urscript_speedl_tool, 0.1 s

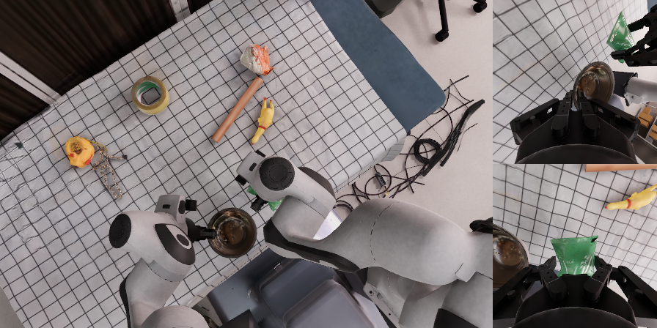R 58 1164 108, 0 100 0, 60 0 80, 80. L -104 1151 -10, 46 89 -3, 88 -46 -4, 10. Camera 1268, 0 99 15, 100 0 0

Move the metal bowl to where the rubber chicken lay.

speedl(in_tool([0.002, -0.020, 0.000, 0.00, 0.00, 0.00]), a=5) # right
rq_move(15) # right
speedl(in_tool([-0.007, -0.011, -0.007, 0.00, 0.00, 0.00]), a=5) # left
rq_move(255) # left
